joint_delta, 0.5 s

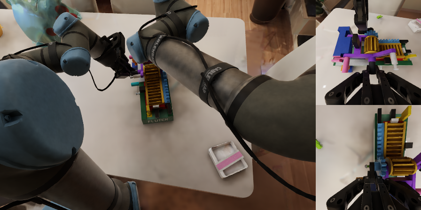R joints -46 -126 -73 -71 89 -151, 616 99 114, -2 -1 -100, -25 97 0, 14. L joints -67 -102 -114 -58 62 99, 547 249 113, 12 -49 -87, -97 -26 1, 22. Camera 84 12 758, 45 15 -88, 16 -98 -8

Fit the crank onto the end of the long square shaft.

R500497507491503500515 L500500500500501500478
